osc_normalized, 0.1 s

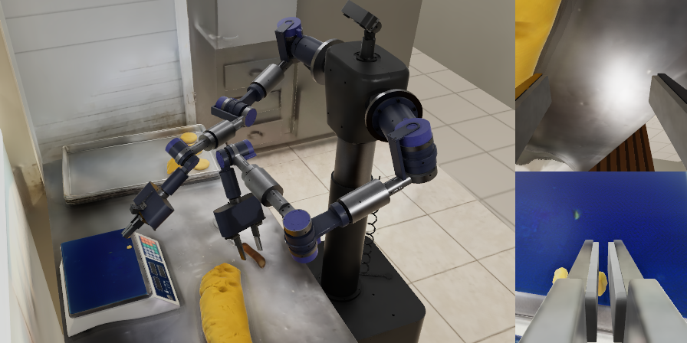R 798 65 149, 77 13 -62, 17 -99 1, 5. L 447 273 140, -14 40 -90, -93 -36 -1, 58. Camera 864 1473 1310, -28 -78 -56, -94 34 0

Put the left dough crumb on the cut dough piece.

[0.003, 0.003, 0.048, 0.000, 0.000, 0.000, 0.92, 0.000, 0.000, 0.000, 0.000, 0.000, 0.000, -0.28]
